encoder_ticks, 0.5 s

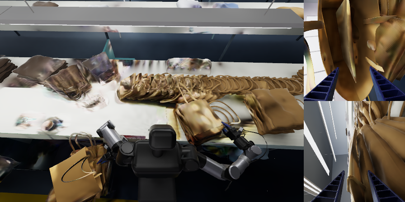R joints 31 -65 -44 -60 -157 82 -92, 274 -576 250, 91 38 -16, -15 -6 -99, 46. L joints 104 160 39 -126 75 91 -37, -12 510 43, -43 85 -30, 14 -27 -95, 63. Camera -128 27 1292, 53 1 -85, -1 -100 -1
2396,1306,1548,1366,260,2981,999,46,3229,3871,2491,616,2899,3080,1627,63

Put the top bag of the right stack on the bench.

2384,1305,1559,1355,262,2972,1000,46,3229,3871,2491,616,2899,3080,1627,64
